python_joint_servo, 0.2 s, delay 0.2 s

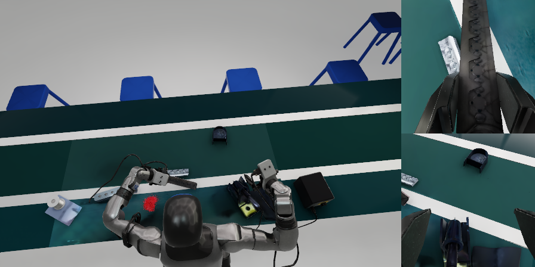R joints 12 -76 -73 -21 73 81 35, 233 -275 264, 76 32 -57, 38 -93 -2, 82. L joints -63 69 -53 4 -17 -7 -62, 297 104 97, 9 -59 -80, -87 35 -36, 35. Camera -98 -43 1153, 51 -3 -86, -9 -100 -2
right.servo_j([0.203, -1.321, -1.282, -0.368, 1.274, 1.407, 0.616])
right.gripper.move(0.082)
left.servo_j([-1.100, 1.210, -0.921, 0.078, -0.304, -0.123, -1.090])
left.gripper.move(0.035)

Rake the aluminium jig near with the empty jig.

left.servo_j([-0.997, 1.205, -0.909, 0.099, -0.434, -0.103, -1.047])
left.gripper.move(0.000)
